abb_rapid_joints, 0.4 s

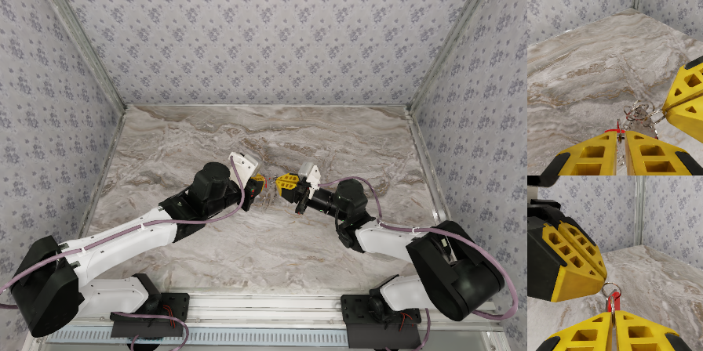R joints 30 81 23 58 -33 1, 277 -36 203, 45 89 -2, 89 -45 -1, 2. L joints -46 73 44 5 0 -4, 285 16 206, 64 -65 -42, -69 -72 7, 3. Camera -118 -2 871, 53 1 -85, 1 -100 0
T_ROB_R: MoveAbsJ [29.9,81.4,22.8,58.1,-33.3,1.0], vmax, fine, tool0;
T_ROB_R: g_MoveTo 1.6;
T_ROB_L: MoveAbsJ [-46.4,73.1,43.6,5.0,0.5,-4.4], vmax, fine, tool0;
T_ROB_L: g_MoveTo 3.2;

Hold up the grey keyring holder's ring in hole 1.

T_ROB_R: g_MoveTo 0.0;
T_ROB_L: MoveAbsJ [-47.4,74.2,43.9,5.9,-0.3,-4.8], vmax, fine, tool0;
T_ROB_L: g_MoveTo 0.0;
